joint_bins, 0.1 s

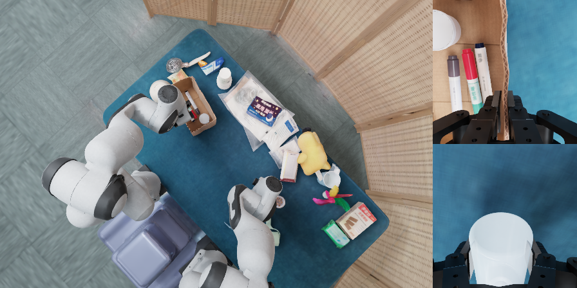R joints 23 13 -4 -148 0 134 -46, 307 -147 41, -42 -15 -90, 35 -94 0, 43. L joints 5 -9 19 -159 5 150 74, 355 396 132, 0 0 -100, -98 19 0, 4. Camera 317 99 1418, 5 6 -100, 76 -65 0

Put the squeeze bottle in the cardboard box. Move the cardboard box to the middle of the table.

128 125 128 128 128 125 128 9 128 126 128 128 128 126 128 0
